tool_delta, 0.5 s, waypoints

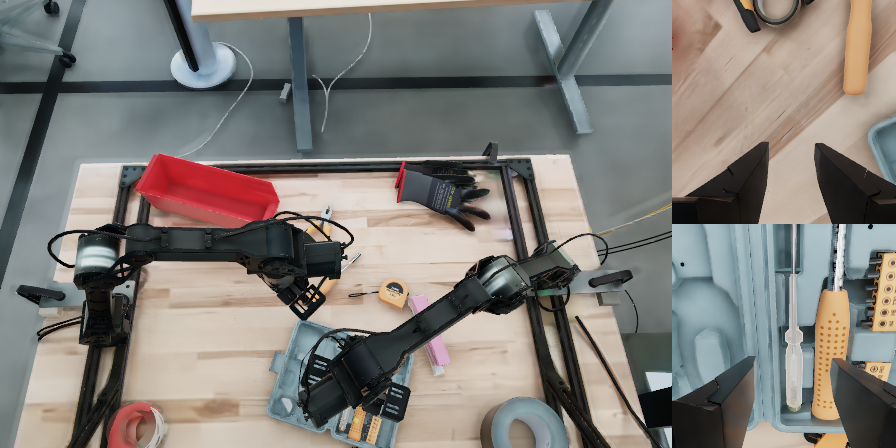R 40 987 133, -6 100 -4, 95 5 -32, 37. L -97 927 339, -5 98 19, 71 17 -68, 27. Camera 1052, 1 89 45, 100 -1 0

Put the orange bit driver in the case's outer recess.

R500500500500500500501 L411438488501499500501
